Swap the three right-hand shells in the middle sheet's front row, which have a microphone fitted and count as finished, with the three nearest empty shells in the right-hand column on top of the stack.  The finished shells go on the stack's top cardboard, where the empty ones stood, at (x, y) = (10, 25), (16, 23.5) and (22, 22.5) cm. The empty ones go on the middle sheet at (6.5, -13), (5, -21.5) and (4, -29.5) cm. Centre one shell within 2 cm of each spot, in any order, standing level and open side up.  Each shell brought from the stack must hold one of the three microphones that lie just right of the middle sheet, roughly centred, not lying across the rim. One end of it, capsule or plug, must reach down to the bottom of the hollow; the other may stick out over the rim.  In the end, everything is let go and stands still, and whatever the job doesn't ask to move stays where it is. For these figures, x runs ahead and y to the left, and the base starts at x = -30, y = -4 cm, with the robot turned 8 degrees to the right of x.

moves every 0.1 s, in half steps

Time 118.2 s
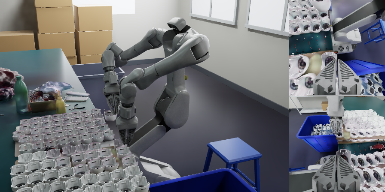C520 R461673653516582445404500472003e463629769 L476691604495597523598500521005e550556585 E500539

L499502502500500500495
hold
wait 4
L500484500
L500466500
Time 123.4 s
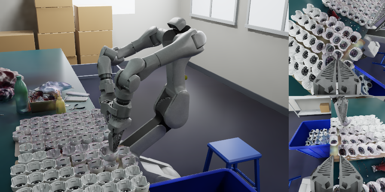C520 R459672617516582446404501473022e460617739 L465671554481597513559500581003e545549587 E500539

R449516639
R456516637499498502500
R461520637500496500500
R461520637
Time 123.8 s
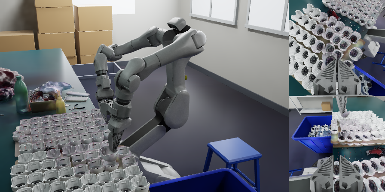C520 R452675644517582446405500470022e455617766 L465671554481597513559500581003e545549587 E500539

R459522636502498501500
R461524637
R458524638500498500500
R460524639
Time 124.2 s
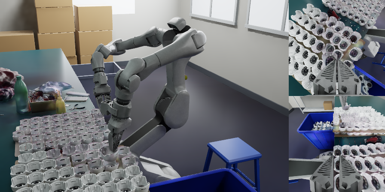C520 R446678667519582446405500468022e458614789 L465671554481597513559500581003e545549587 E500539

R459526641502498501500
R461524637
R463524631502498501500
R468522612
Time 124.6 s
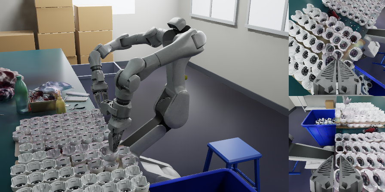C520 R439682695520582446406500466022e469607809 L465671554481597513559500581003e545549587 E500539

R474518595502498501500
R484514567
R487510546
R496508524
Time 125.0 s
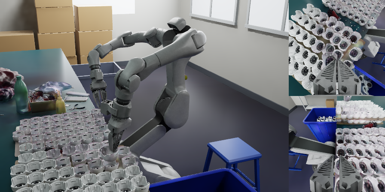C520 R436683706520582447406500465022e474604815 L465671554481597513559500581003e545549587 E500539

R498506512
R500504506
R501504504
R501504504
R499502504
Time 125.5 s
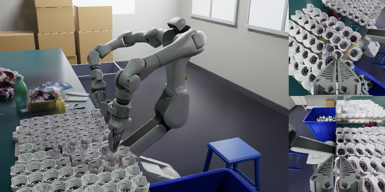C520 R435684707520582447406500465022e474604815 L465671554481597513559500581003e545549587 E500539

hold
hold
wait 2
R505506485
R510512472
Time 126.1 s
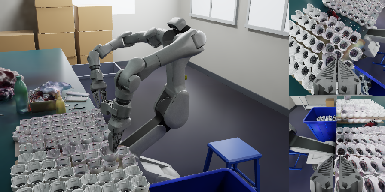C520 R436685706520583447406500465022e474605814 L465671554481597513559500581003e545549587 E500539

R520522445
R529532427
R529528432
R524520445
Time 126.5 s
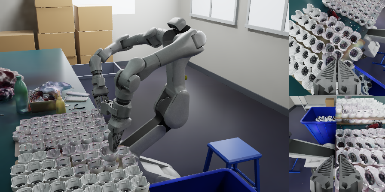C520 R440690694520583447406500465022e471610809 L465671554481597513559500581003e545549587 E500539

R514522469
R507528486
R502542494
R499552496e512532491
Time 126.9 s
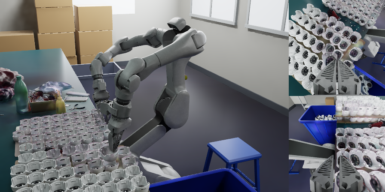C520 R441697692519583447406500465022e470613807 L465671554481597513559500581003e545549587 E500539

R501546496e512530491
R510536497
R506518496
R501506496
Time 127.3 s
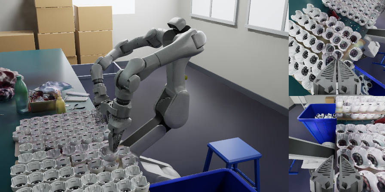C520 R442703692520583447406500465022e472617806 L465671554481597513559500581003e545549587 E500539

R499500496
hold
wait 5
R500500500500500500477
R500500500500500500477
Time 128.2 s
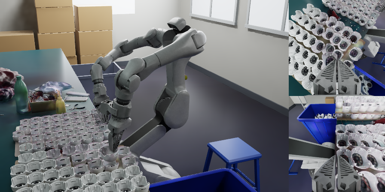C520 R441703691520582447406500465004e472617805 L465671554481597513559500581003e545549587 E500539

R500500500500500500495
hold
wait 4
R499484502
R499468502
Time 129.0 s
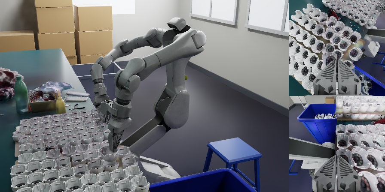C520 R442701691520583447406500465003e471616806 L465671554481597513559500581003e545549587 E500539

R499436504
R499414504
R508408477
R520408450500502500497
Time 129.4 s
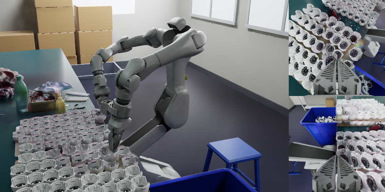C520 R443686689520583447406501465003e468613805 L465671554481597513559500581003e545549587 E500539

R538432407500504500498
R548460381
R562472365498502499498e460548383
R563472361e469548368
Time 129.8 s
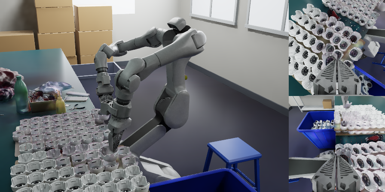C520 R451678666517583447405499469003e461617787 L465671554481597513559500581003e545549587 E500539

R571480362499502497498
R570480360
R570480360498502499498
R570482360498502499498
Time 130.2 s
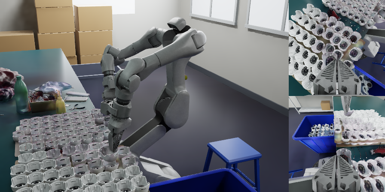C520 R462676639515583446404499472003e460624758 L465671554481597513559500581003e545549587 E500539

R573488365499502497498e514488362
R570492366
R547486383499502502498
R547490400
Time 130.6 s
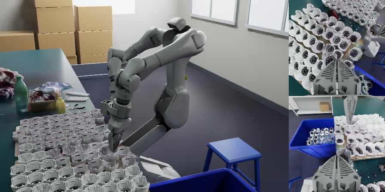C520 R473675615514583445403500474003e464622735 L465671554481597513559500581003e545549587 E500539

R537494435501500498498
R523494455
R507496475e494480487
R502496490e487482500
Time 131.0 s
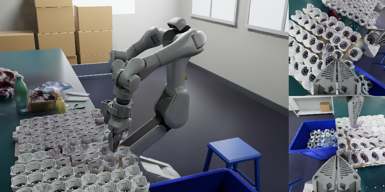C520 R479676607515583446403501474002e467620727 L465671554481597513559500581003e545549587 E500539

R492492497
R496496501
hold
hold
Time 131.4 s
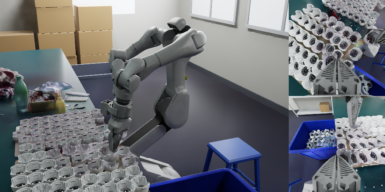C520 R478675607515583446403500474002e466619727 L465671554481597513559500581003e545549587 E500539

hold
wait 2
R503504486
R507510475
R509530476
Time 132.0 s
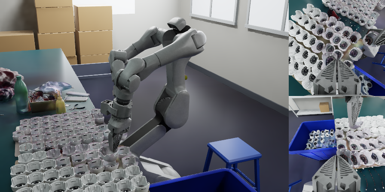C520 R478677604514583445403500475002e467619726 L465671554481597513559500581003e545549587 E500539

R507546481
R505550491e495502509
R506548496e491500514
R491536497
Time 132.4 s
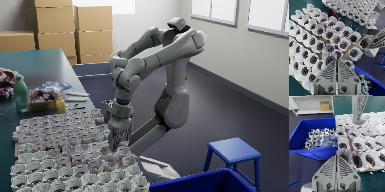C520 R480686602515583446403500474002e467619727 L465671554481597513559500581003e545549587 E500539

R492536499
R497530501
R499522502
R501512503
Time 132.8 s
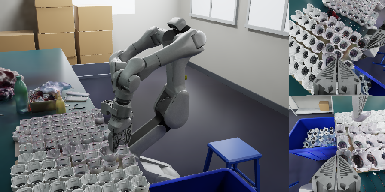C520 R479690602515582445403500474002e467621727 L465671554481597513559500581003e545549587 E500539

R501508503e494496504
R501506503e494496504
hold
hold
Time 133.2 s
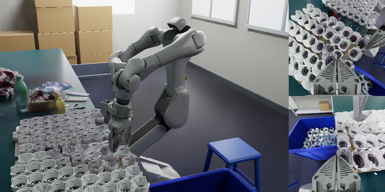C520 R479691602515582445403500474002e467620728 L465671554481597513559500581003e545549587 E500539

hold
R497502501500502500514
R499502502500502500512
R501502503500500500509
hold
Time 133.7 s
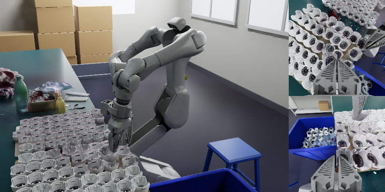C520 R479691602514582445403500475012e467620728 L465671554481597513559500581003e545549587 E500539

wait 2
R501484498
R501470498
R498436499
R497412501
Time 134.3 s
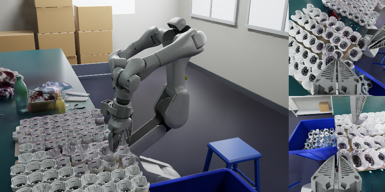C520 R479685603515582445403501475012e466618727 L465671554481597513559500581003e545549587 E500539

R478420530503494503500 L497500514500502500498
R460438562507488505500e436422534 L493500530500504500498
R435468591511486506500e424414564 L489502564500508500498
R414486601512484509500 L486504591501510498498
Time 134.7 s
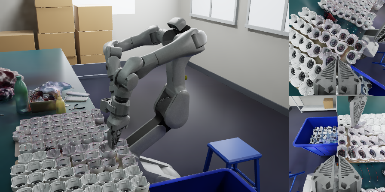C520 R473674617519586452406502466012e455605735 L463671563481597514562500578003e546548588 E500539

R411496610512484509500 L481502617501514498498
R412496608511484510500 L479502628500516500498
R413498611511482510500 L478502637500518500498e497492503
R415498610509482510500 L479502635500518500498
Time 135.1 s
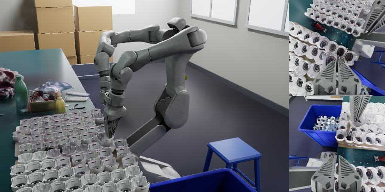C520 R461676638521590462411502455012e447594749 L458671586482597516570501571003e546545588 E500539

R415498610509482510500 L486512638501518498498
R419500611512482509500 L485512635501518498498
R420500609509482510500 L486514633499518497498
R420502609509480510500e502478571 L487518634499518496498
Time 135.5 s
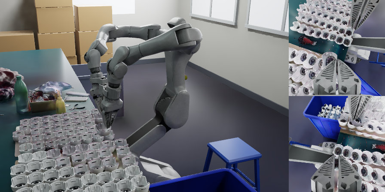C520 R444678664520595474419501441012e445585766 L452672617484597519579501561003e537543592 E500539

R423502612509480510500e505484568 L489522634499518496498e430506522
R424506615511482510500 L487526634499518497498e425514524
R425506613509482512500 L496536633499518496498
R423504612509482512500 L494536634498518495498
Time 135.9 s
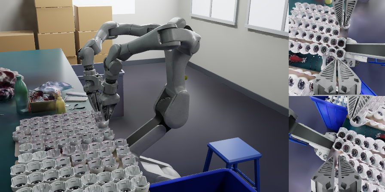C520 R430680688516597484428501430012e447582778 L448675645486597521586501551003e522544598 E500539

R422506614509482512500 L490536633498518495498
R422506614509480512500 L487538629499518497498e412534553
R426506616509482512500e517478547 L486538627499518497498e418542555
R426506616509482512500e518476545 L492542623499516496498
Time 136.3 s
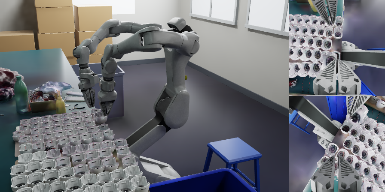C520 R416683712511599493439501421012e450580789 L443681671489597522592501540003e505548609 E500539

R416500608506482513500 L491536605499514497498
R417506610506484513500 L491528588499512497498
R417518612505488510500 L495520560499508497498
R415522612504490506500 L498512540
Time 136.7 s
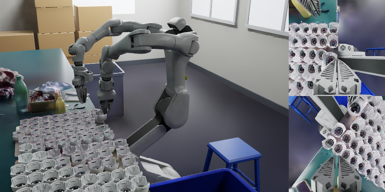C520 R399685734504600497447500415012e453580795 L441685687492597523594500533003e496553620 E500539

R412530606503494503500e498512493 L499506519e490514509
R412536600e489520477 L499502504e496512499
R423526578 L499504496
R439528563 L499502496
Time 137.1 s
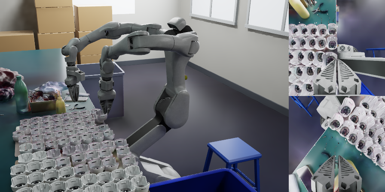C520 R382690753502600499449500414012e451585791 L442686689493597523594499533003e495554621 E500539

R460522541 L498500495
R476518525 L498500495
R488510509
R498506499
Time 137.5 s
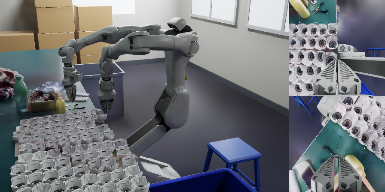C520 R377693759503600499449501414012e449590784 L442686689492597522594500533003e495554621 E500539

R501502496e499492502
R501500496
R494494494
R496496494
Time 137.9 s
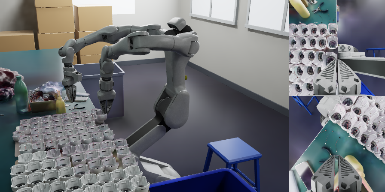C520 R377693757503600498449500414012e449589784 L441686689492597522594500533003e495554621 E500539

hold
hold
hold
hold
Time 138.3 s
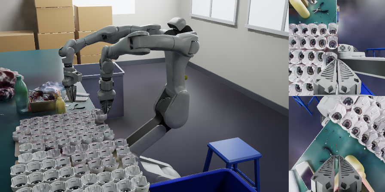C520 R378693758503600499449500414012e449589784 L441686689492597522594500533003e495555621 E500539

hold
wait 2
R504508495500504500500 L496506511
R509518493499508497500 L489512524
R515532493498516495500 L491532524
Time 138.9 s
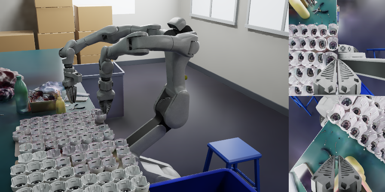C520 R379695756503600498446500416012e449590785 L440688691492597522594500533003e493556623 E500539

R522546493496520494500 L495548519
R519550494498516495500 L498552512
R513550498499510496500 L500550506
R507542498 L501546504
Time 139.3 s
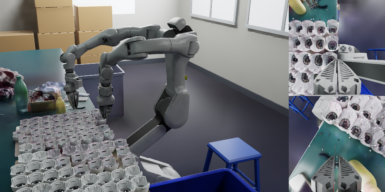C520 R381704755506600496439501421012e450594784 L440697692493597522594499534003e491562625 E500539

R504534499e500514489 L501542504
R503522499e500506494 L501530504
R499510497 L501520504
R499510497 L499510504e499514496
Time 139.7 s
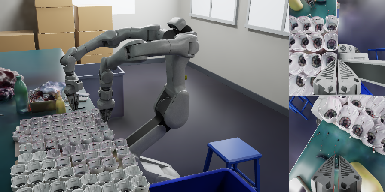C520 R381707755506600496439501421012e450596782 L440702693493597522594499533003e490566626 E500539

R503512503 L497504501e500512494
R504508501
R503504499 L504502499
R502504501 L504502501
R502504501
R502504501
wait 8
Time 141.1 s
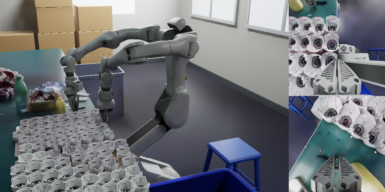C520 R382708755506600496439501421012e450597782 L439702693492597522594500533003e490567625 E500539

R502502501500502500487 L500500500500502500522
R502502501500502500487 L500500500500502500522
L498484499500502500517
L496468499
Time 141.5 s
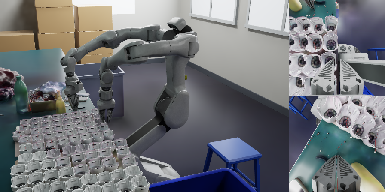C520 R382708755506600496438500421002e450596782 L440702693493597522595499533024e490567625 E500539

R499488504 L495434496
R499474504 L497406497
R497448503 L502408458499498502500
R497432503 L510422419499496502500e554454428
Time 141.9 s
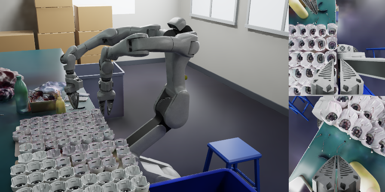C520 R383703755507600496438501421002e450592785 L442686688493597522595499532024e495556620 E500539

R493438502 L518446381499494502500e572470407
R493454502 L520468363501492503500
R497476503 L524476358501492503500
R499490502 L520472363501494503500
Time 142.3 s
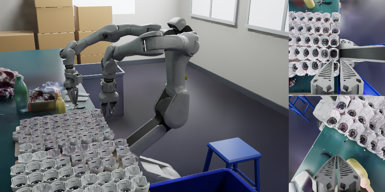C520 R382695755506600496438500421002e450587787 L448681661493598521593499536024e511552602 E500539

R499498502e498484499 L519470366501494503500
R499498504e497484497 L518470368503494503500e600502436
R491490495 L515474388503494503500e589510447
R495492496 L517484406504494501500
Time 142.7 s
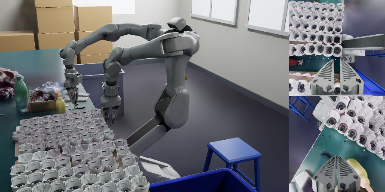C520 R382695754506600495438500422002e450585787 L453677636492597521592499540024e528551592 E500539

R500500506 L510486438
R499500504 L501486456
L496490477
L493494491
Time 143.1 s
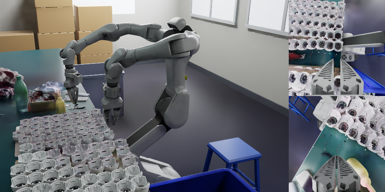C520 R382695755506600496438501422002e450585787 L455675629491597522591499541024e534552589 E500539

L495498496
L495498496
L495498496
L496498499
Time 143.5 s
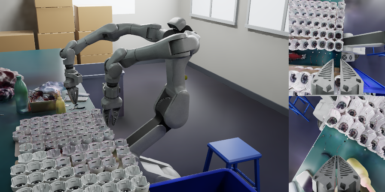C520 R382695755506600496438501422002e450584787 L454675629491597522591499540024e534552589 E500539

hold
hold
R510490497502502505498
R520482492505504508498
R540462485513510517498
